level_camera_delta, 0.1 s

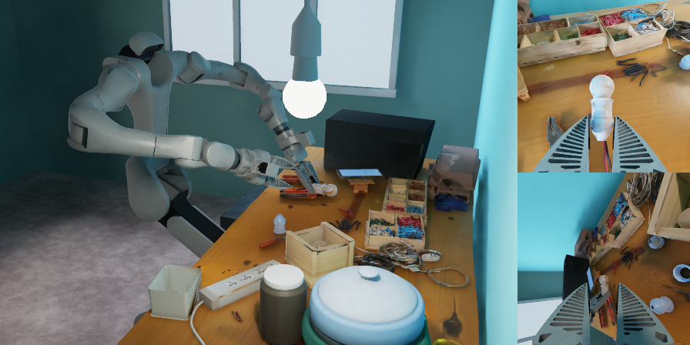R 97 601 1613, 70 42 58, -25 90 -34, 49. L 208 755 1898, 49 83 -28, -54 3 -84, 41. Camera 828, 0 34 94, 100 0 0

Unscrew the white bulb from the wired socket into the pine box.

R507507506499500500499 L499480471496527475489
